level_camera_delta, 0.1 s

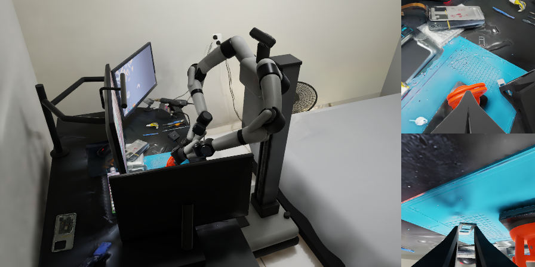R -105 1037 1310, -48 87 12, -24 1 -97, 16. L -130 945 1211, -58 53 62, 67 -12 73, 0. Camera 1070, 0 56 83, 100 0 0

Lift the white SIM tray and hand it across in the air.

R503492502498484502496 L500500500500500500533
